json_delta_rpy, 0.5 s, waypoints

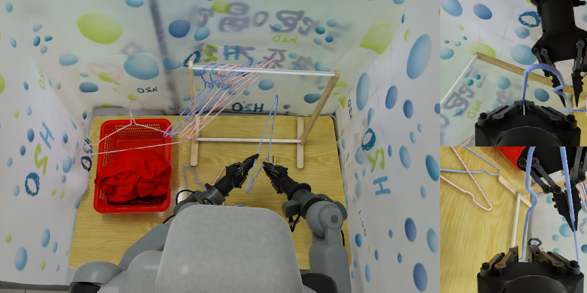R 432 -158 174, 67 48 -57, 57 16 80, 20. L 435 -122 253, 73 -69 1, -25 -27 -93, 4. Camera 12 -29 1352, 38 2 -93, 5 -100 0

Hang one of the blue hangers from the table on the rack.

{"right": {"position": {"x": -40.2, "y": -31.8, "z": 25.2}, "rotation": {"roll": -0.9, "pitch": 1.4, "yaw": 0.0}, "grip": 0.23}, "left": {"position": {"x": 0.4, "y": 0.8, "z": 1.2}, "rotation": {"roll": -1.9, "pitch": 0.6, "yaw": -0.6}, "grip": 0.00}}
